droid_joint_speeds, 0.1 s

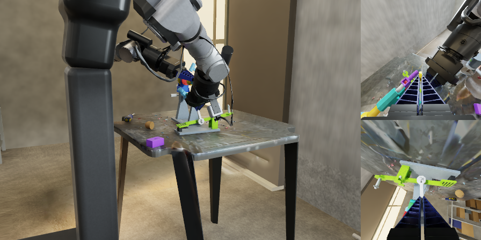R joints -26 -57 52 -97 -99 29 4, 329 -86 95, 24 68 -70, -96 6 -27, 7. L joints -7 26 -51 -124 -10 37 73, 325 -76 203, 65 -66 -37, -74 -66 -13, 7. Camera -218 -1180 325, 39 90 -22, 92 -40 0

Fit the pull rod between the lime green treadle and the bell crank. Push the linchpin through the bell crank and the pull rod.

[-0.22, 0.02, 0.05, 0.14, -0.05, 0.27, 0.37, 1.00, 0.00, 0.00, 0.00, 0.00, 0.00, 0.00, 0.00, 1.00]
